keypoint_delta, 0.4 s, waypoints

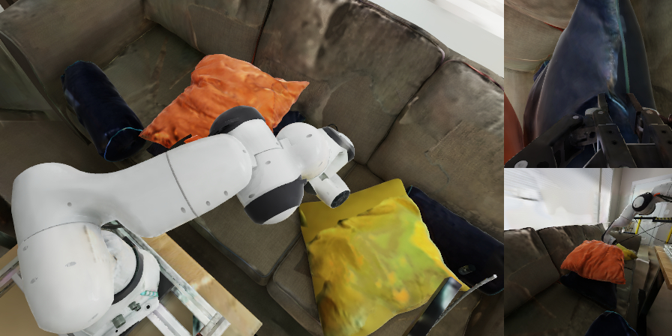R 108 1065 641, -42 40 81, 26 91 -31, 23. Camera 1316, 0 89 45, 100 0 0

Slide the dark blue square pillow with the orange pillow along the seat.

R521496488502526490491484504
